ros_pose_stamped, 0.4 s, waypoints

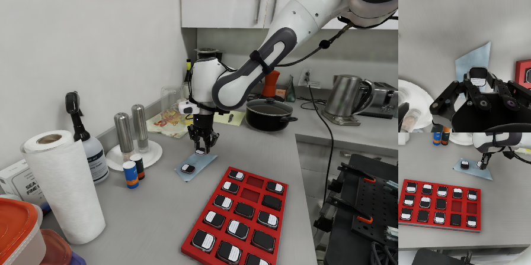R 649 145 57, 0 1 -100, -100 -6 0, 41. Camera 248 645 483, 56 -67 -48, -76 -65 2
pose: {position: {x: 0.6490, y: 0.1446, z: 0.0574}, orientation: {x: -0.730, y: 0.684, z: 0.002, w: 0.004}}
gripper: {position: 0.0411}

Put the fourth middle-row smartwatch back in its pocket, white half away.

pose: {position: {x: 0.5452, y: 0.1640, z: 0.0726}, orientation: {x: -0.519, y: 0.855, z: 0.002, w: 0.000}}
gripper: {position: 0.0013}
